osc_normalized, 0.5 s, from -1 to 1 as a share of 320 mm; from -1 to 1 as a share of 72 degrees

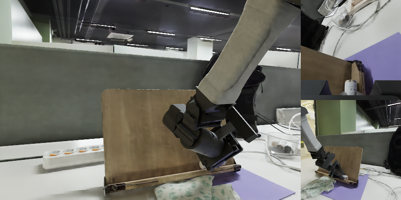R 409 -72 57, 29 -87 -40, -81 1 -59, 20. Camera -9 322 281, 91 -41 -10, -40 -91 3

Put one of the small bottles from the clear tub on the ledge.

[0.005, 0.000, -0.013, -0.004, 0.001, 0.003, 0.76]
